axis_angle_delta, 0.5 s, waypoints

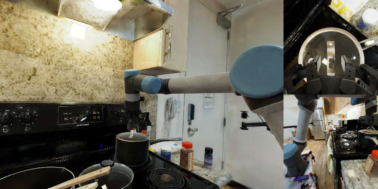R 709 164 164, 18 -22 -96, -77 -64 0, 44. Camera 75 600 332, 80 -60 1, -60 -80 5

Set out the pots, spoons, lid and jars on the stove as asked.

position: -0.9 -9.4 2.3; rotation: 0.61 0.60 0.53 7.6; gripper: 8.5
